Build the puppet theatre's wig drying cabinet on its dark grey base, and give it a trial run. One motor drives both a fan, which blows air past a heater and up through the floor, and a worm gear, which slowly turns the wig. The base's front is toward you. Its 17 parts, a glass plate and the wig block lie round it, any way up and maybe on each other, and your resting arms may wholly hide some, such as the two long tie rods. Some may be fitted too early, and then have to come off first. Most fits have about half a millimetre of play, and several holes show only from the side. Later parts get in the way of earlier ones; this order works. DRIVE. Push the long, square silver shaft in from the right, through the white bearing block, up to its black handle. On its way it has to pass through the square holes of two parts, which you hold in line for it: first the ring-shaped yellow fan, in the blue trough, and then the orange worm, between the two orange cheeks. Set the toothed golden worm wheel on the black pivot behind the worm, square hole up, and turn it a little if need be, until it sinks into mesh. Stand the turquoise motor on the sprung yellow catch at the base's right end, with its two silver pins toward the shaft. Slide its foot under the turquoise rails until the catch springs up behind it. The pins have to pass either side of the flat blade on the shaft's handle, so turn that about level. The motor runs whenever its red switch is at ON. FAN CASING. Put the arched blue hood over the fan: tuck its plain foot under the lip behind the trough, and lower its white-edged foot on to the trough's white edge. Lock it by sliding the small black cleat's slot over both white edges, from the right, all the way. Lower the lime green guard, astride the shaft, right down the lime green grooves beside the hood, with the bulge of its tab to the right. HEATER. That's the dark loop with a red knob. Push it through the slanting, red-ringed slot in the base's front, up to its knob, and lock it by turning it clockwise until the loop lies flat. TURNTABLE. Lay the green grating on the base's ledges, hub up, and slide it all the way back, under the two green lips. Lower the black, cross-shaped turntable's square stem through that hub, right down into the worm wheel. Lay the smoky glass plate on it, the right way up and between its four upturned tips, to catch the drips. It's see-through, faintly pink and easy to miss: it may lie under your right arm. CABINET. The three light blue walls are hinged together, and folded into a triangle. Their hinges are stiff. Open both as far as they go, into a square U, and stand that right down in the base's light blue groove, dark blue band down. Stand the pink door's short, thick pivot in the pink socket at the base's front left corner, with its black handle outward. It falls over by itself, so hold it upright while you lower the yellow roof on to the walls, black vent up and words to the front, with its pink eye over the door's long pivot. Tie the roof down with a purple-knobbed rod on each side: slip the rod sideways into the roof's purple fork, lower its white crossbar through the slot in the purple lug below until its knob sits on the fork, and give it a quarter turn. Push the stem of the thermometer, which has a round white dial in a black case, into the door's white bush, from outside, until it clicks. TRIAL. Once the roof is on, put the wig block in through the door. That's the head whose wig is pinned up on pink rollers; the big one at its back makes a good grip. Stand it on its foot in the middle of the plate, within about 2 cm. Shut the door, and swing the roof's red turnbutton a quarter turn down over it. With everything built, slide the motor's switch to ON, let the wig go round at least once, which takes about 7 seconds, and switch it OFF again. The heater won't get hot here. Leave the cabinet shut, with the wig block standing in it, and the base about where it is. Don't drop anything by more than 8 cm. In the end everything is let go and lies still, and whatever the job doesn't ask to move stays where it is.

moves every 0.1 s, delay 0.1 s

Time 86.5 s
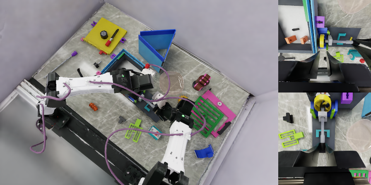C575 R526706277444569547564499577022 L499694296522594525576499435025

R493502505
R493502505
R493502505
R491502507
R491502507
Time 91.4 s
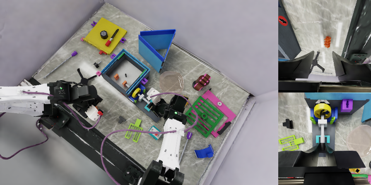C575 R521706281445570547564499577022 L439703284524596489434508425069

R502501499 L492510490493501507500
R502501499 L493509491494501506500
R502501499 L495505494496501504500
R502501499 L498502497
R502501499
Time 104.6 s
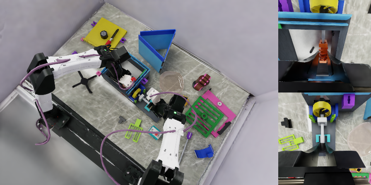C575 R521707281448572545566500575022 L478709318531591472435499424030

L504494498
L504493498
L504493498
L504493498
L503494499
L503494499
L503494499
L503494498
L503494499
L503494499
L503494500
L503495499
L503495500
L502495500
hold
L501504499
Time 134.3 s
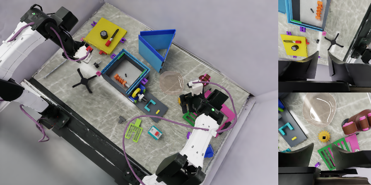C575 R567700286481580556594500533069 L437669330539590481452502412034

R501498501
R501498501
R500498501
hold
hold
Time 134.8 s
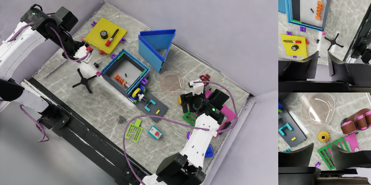C575 R568700287481580557595500532069 L437669330539590481452502412034

hold
hold
hold
hold
R500509504500502501477
R500517507500504501477
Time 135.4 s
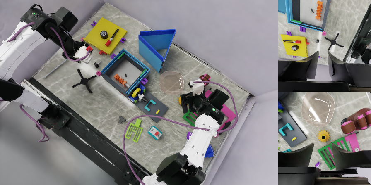C575 R568700287481580556595500531069 L437669330539590481452502412034

R500518508500504500484
R501520509501504500500
R498520508501503500500
R495520508
R494518507
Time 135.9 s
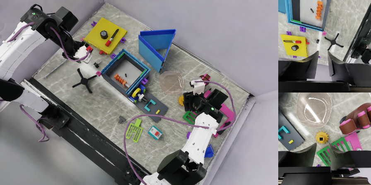C575 R570704288484580557597501526047 L437669330539590481452502412034

R493516507
R494515507
R494516507
R493517506
R493518506
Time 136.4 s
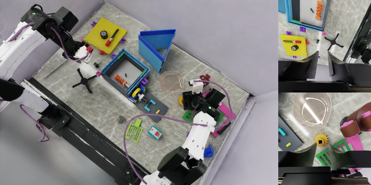C575 R569708290484580558597501525047 L437669330538590481452502412034

R493514504
R493511503
R494508502
R494508501
R493507501
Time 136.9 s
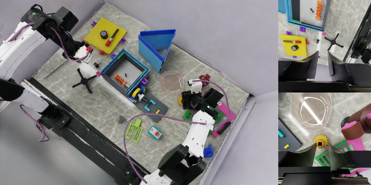C575 R569710291484580558597501525047 L437669330538590481452502412034

R493507501
R494506501
R497502502
hold
hold
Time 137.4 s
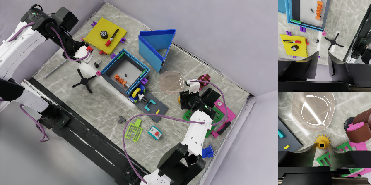C575 R567712291484580557597501526047 L437669330538590481452502412034

hold
hold
hold
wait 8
R500500499500501500462
R500500499500501500462
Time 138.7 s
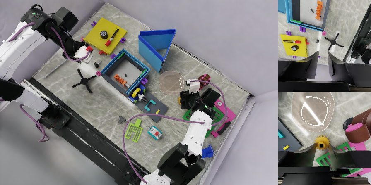C575 R568712292484580558597501526042 L437669330538590481452502412034

R500500499500501500473
R500499500500500500487
R500499500500500499487
R500499500500500499487
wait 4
R497486501
R493472503
R477457510
R462441517
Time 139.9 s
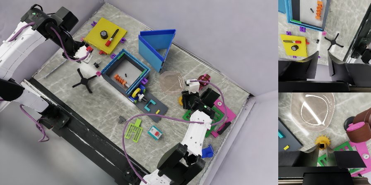C575 R566712291484581556597502525023 L437669330538590481452502412034

R451427527504499499490
R464436524505499499490
R465437522505500500490
R470450517503502501490
R466457516
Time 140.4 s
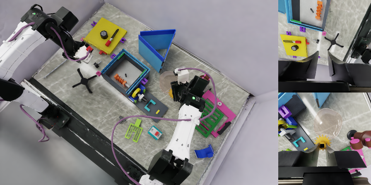C575 R551695299483581556596501528023 L437669330538590481452502412034

R461458517
R468462515
R469463516504501500490
R470466518504501500490
R465467520504501499490
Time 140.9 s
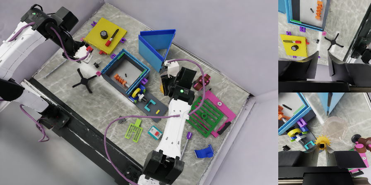C575 R539690304482582554596502528023 L437669330538590481452502412034

R468470519505501499490
R465477519504501500490
R466484519503502501490
R464483523504502500490
R470485522504501500490
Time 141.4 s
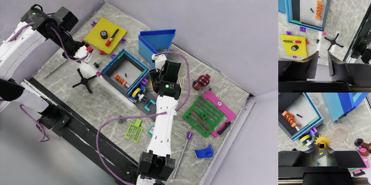C575 R524684309483582555596501528023 L437669330538590481452502412034

R468490523503501501490
R467496524
R464497526
R468497522
R466496521
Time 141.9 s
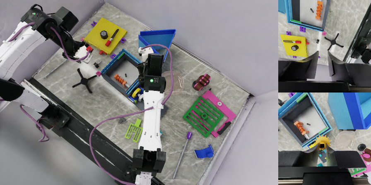C575 R510683317483581556596500529023 L437669330538590481452502412034

R466496520501501501490
R463496524
R469498520
R469507517
R474513514
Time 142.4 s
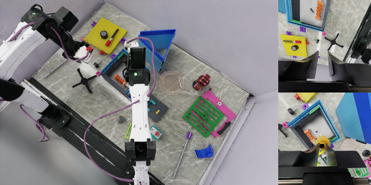C575 R496683324482581556595501530023 L437669330538590481452502412034

R477515516
R478513518
R482507518504501500490
R486502519506500501490
R489498520507500501490
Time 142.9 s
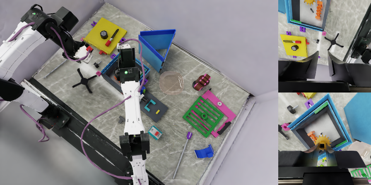C575 R488691324483584552595502530023 L437669330538590481452502412034

R490498520507501501490
R490501518506501501490
R489502517505500501490
R489501516505500501490
R490501516505500501490
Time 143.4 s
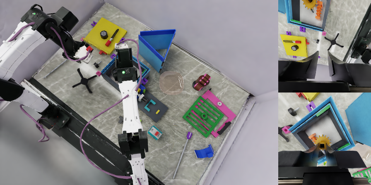C575 R485693326483583553596501529023 L437669330538590481452502412034

R492500516505500501490
R493496516506500501490
R495494515506500501490
R496493515506500501490
R496493514505500501490
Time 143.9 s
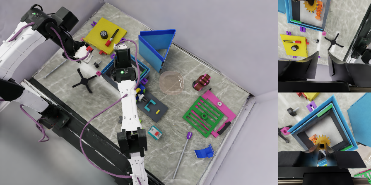C575 R484695327483583553596501529023 L437669330538590481452502412034

R496493513505500501490
R496494511505500501490
R497496507503500500490
R498497504
R500498502
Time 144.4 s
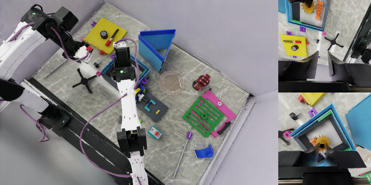C575 R483694330482581556596501529023 L437669330538590481452502412034

hold
R501502498
R501502498
R501502498
R501502498
R501502498
R501502498
R501502498
R501502498
R501502498
R501501498
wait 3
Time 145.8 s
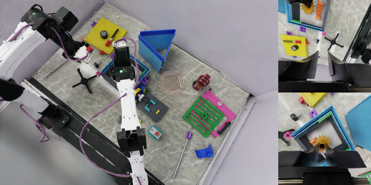C575 R483693331482580557596500529023 L437669330538590481452502412034

hold
R501504499
R502506498
R502509498
R503508499
R502500503503500500490
R502494505505500500490
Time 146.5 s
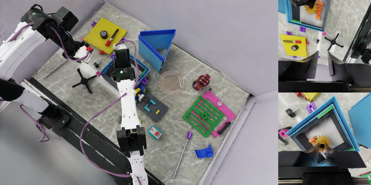C575 R483698329483583554596501529023 L437669330538590481452502412034

R502494503503501500490
R502493501
R502491500
R502491500
R501492500
R501491500
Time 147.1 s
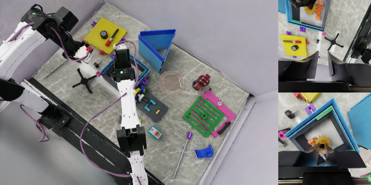C575 R483699330483582555596500529023 L437669330538590481452502412034

R501490500
R501490500
R500491500
R499493499
R499496499
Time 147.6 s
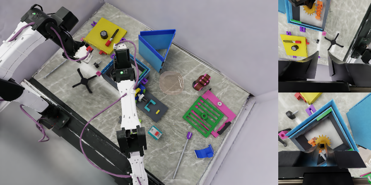C575 R483697330484581556596500529023 L437669330538590481452502412034

hold
R499503500
R499503500
R500503500
R500503500
R500503500
R500503500
R500503500
R500503500
R500503500
R500503500
R500502500
R500505500
R500508501
R500511501
R500513501
R500515502
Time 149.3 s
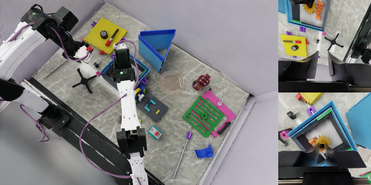C575 R483697329484581556596500529023 L437669330538590481452502412034

R499512504
R499510504
R499508502
R500506501
R500506501
